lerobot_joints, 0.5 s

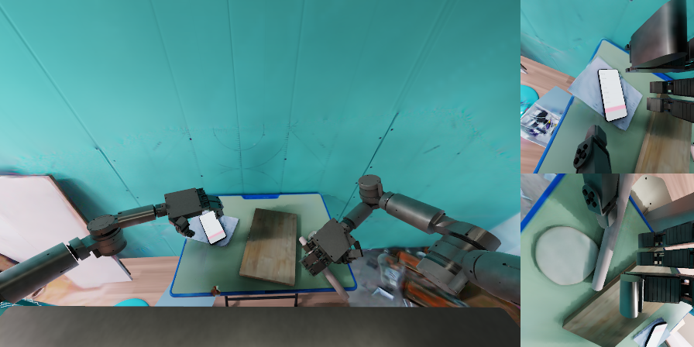R joints -51 82 -137 41 109 -98 51, 328 -219 55, 4 2 -100, 13 -99 -1, 48, tips -59 -63 139, -71 -119 138, -46 -135 136, -5 -90 64. L joints -118 -44 -40 90 -143 -29 -70, 444 219 124, -5 3 -100, 80 -60 -6, 91, tips -59 64 141, -78 163 130, -58 192 129, -11 105 33. Torso joints 27. Base. Camera 55 -2 707, 75 0 -66, 0 -100 0
{"right_j1.pos": -51.0, "right_j2.pos": 81.5, "right_j3.pos": -136.7, "right_j4.pos": 41.0, "right_j5.pos": 108.7, "right_j6.pos": -97.6, "right_j7.pos": 50.9, "right_grip.pos": 38, "right_thumb_x.pos": -59.1, "right_thumb_y.pos": -63.0, "right_thumb_z.pos": 138.9, "right_index_x.pos": -71.2, "right_index_y.pos": -119.2, "right_index_z.pos": 138.0, "right_middle_x.pos": -46.3, "right_middle_y.pos": -135.4, "right_middle_z.pos": 135.7, "right_ring_x.pos": -5.4, "right_ring_y.pos": -89.7, "right_ring_z.pos": 63.7, "left_j1.pos": -117.6, "left_j2.pos": -43.9, "left_j3.pos": -39.5, "left_j4.pos": 89.7, "left_j5.pos": -143.1, "left_j6.pos": -28.5, "left_j7.pos": -69.6, "left_grip.pos": 70, "left_thumb_x.pos": -58.9, "left_thumb_y.pos": 63.6, "left_thumb_z.pos": 140.9, "left_index_x.pos": -77.9, "left_index_y.pos": 163.1, "left_index_z.pos": 130.3, "left_middle_x.pos": -57.8, "left_middle_y.pos": 192.3, "left_middle_z.pos": 128.5, "left_ring_x.pos": -10.8, "left_ring_y.pos": 104.6, "left_ring_z.pos": 32.8, "t1.pos": 26.6, "forward.pos": 0.0, "left.pos": 0.0, "turn_left.pos": 0.0}

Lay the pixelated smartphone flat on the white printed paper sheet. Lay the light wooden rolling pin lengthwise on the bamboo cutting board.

{"right_j1.pos": -51.0, "right_j2.pos": 82.3, "right_j3.pos": -135.5, "right_j4.pos": 40.0, "right_j5.pos": 107.4, "right_j6.pos": -98.1, "right_j7.pos": 50.5, "right_grip.pos": 40, "right_thumb_x.pos": -59.1, "right_thumb_y.pos": -63.2, "right_thumb_z.pos": 138.7, "right_index_x.pos": -71.2, "right_index_y.pos": -119.1, "right_index_z.pos": 138.0, "right_middle_x.pos": -46.2, "right_middle_y.pos": -135.3, "right_middle_z.pos": 135.6, "right_ring_x.pos": -5.4, "right_ring_y.pos": -89.7, "right_ring_z.pos": 63.8, "left_j1.pos": -117.8, "left_j2.pos": -43.8, "left_j3.pos": -39.4, "left_j4.pos": 89.7, "left_j5.pos": -143.1, "left_j6.pos": -28.5, "left_j7.pos": -70.0, "left_grip.pos": 71, "left_thumb_x.pos": -58.7, "left_thumb_y.pos": 64.0, "left_thumb_z.pos": 140.6, "left_index_x.pos": -77.6, "left_index_y.pos": 162.6, "left_index_z.pos": 130.3, "left_middle_x.pos": -57.4, "left_middle_y.pos": 191.7, "left_middle_z.pos": 128.6, "left_ring_x.pos": -11.0, "left_ring_y.pos": 104.6, "left_ring_z.pos": 32.2, "t1.pos": 26.6, "forward.pos": 0.0, "left.pos": 0.0, "turn_left.pos": 0.0}
